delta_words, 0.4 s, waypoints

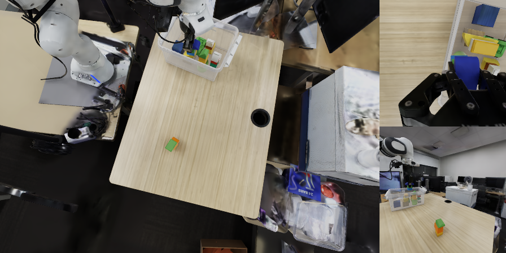R 3 663 480, -1 100 3, 23 -2 97, 32. Camera 876, 0 98 22, 100 0 0

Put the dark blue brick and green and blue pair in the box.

R left 56 down 67 away 111 tipnear 2 cw 11 close 32
